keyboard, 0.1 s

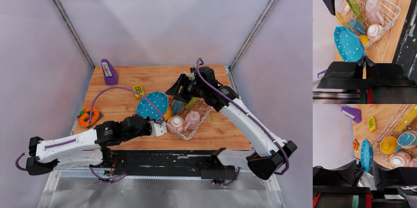R 67 559 384, -62 56 55, 67 74 1, 55. L -33 641 270, 67 56 50, 21 50 -84, 5. Camera 855, -1 86 51, 100 2 0

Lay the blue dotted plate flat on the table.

R> d7 r4 w1 e1 l1 L> a9 f8 s1 k1 q2 j1 x5
